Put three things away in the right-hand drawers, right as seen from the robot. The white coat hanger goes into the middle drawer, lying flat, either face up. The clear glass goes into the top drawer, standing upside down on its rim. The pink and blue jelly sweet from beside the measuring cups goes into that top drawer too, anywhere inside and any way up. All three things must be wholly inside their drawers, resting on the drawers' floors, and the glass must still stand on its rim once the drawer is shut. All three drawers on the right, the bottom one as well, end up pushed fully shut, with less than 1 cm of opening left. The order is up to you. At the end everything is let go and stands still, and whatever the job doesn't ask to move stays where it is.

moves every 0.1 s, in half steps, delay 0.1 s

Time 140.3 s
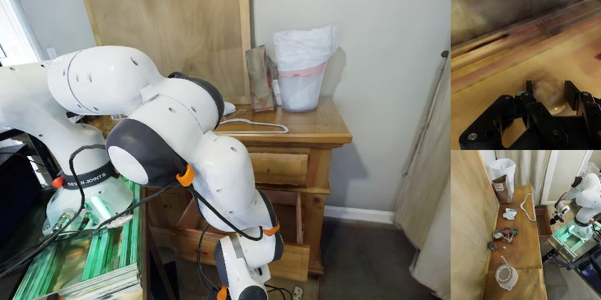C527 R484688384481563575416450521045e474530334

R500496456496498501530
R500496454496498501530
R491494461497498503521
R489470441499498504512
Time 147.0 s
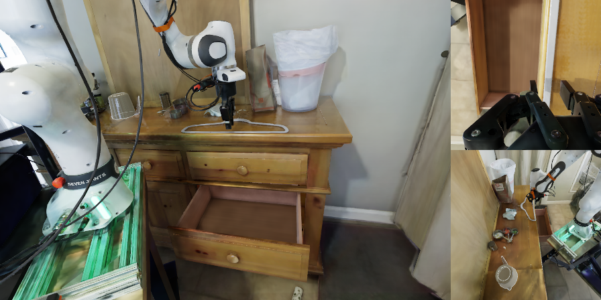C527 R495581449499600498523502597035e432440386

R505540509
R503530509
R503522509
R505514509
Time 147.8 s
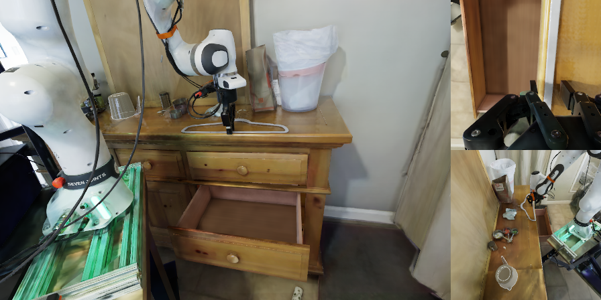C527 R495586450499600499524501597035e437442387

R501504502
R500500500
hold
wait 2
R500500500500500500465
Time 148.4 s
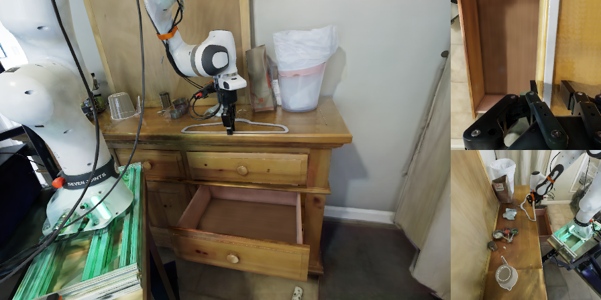C527 R496586450500600500524500597035e437442387

R500500500500500500465
R499500498500500500468
R497502497498500501478
R497502497498500501488
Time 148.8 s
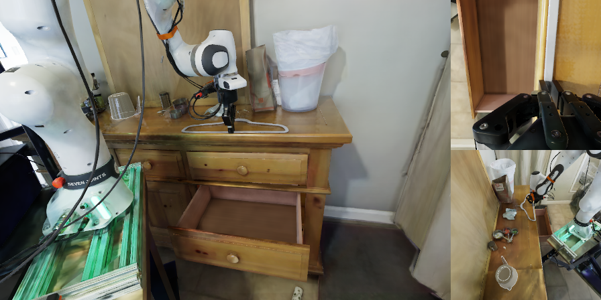C527 R496586450500600500524500597011e437442387

R497500497498500501490
R497500497498500501490
R497500497498500501490
R497500497
R497500497
R497500497
R497500497
R497500497
R497500497
R497500497
R497500497
R497500497
R497500497
R497500497
R497500497
R497478497
R496454495
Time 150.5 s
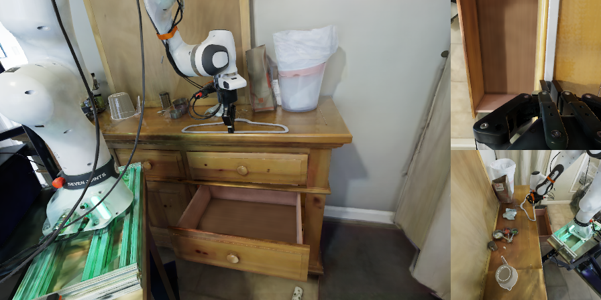C527 R496586450500600500524500597011e436442387

R496418487
R497384484
R495382445
R490394404
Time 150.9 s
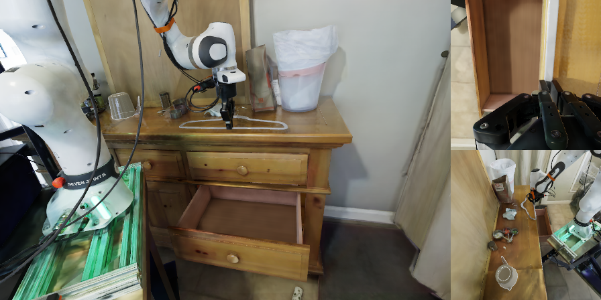C527 R495579448498600498525503597011e430439386

R480426357
R473450328501498496490
R470468312
R470474312
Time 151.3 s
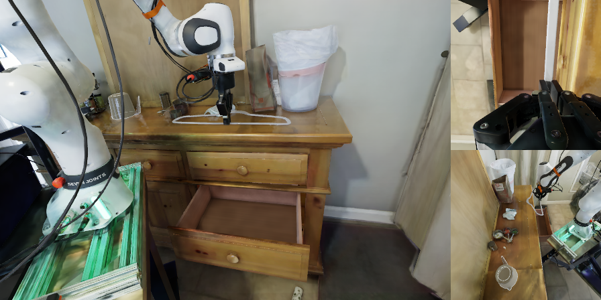C527 R493570430497600497525504597011e414434381

R470482314503498495490
R472488318503498495490
R475502327503496495490
R478514337503496495490
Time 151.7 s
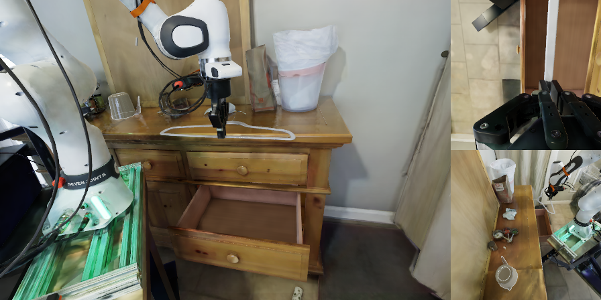C527 R488570402496600495526506596011e401433377

R487548370500496494490
R497578396495496491490
R505624439491494492490
R510660473491494497490
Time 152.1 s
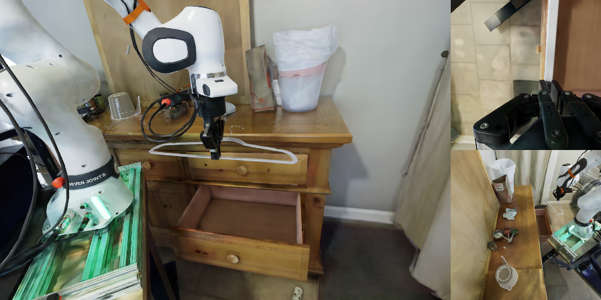C527 R484577381496600493526508596011e401434375

R515688501492498501490
R518708522495500504490
R525720530497502503490e804626465
R531736530497504503490e798664503
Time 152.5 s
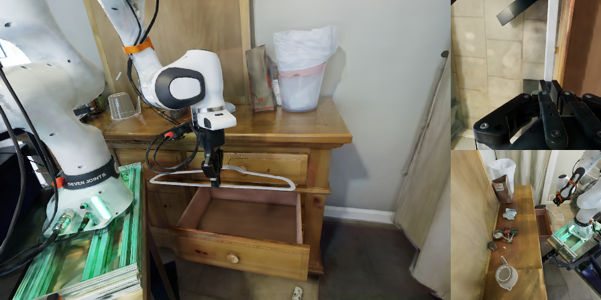C527 R482597377497599483523517596011e427437373

R530752526493504504490e783696546
R525764523489504506490e755724584
R525746538490502508490e703722599
R531716555494500506490
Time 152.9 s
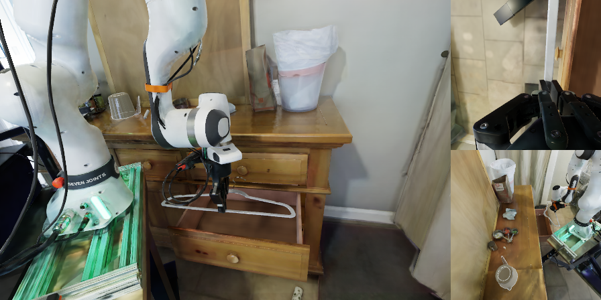C527 R483625379495597478524523594011e459456376

R540666584
R548624600
R549596604507502496490
R545582603507504496490
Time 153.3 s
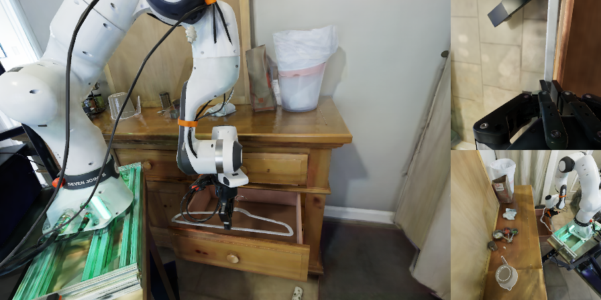C527 R486650388493596474522527594011e475479388

R537576587508504497490
R529578575508504497490
R524580561508504499490
R520582554510506499490
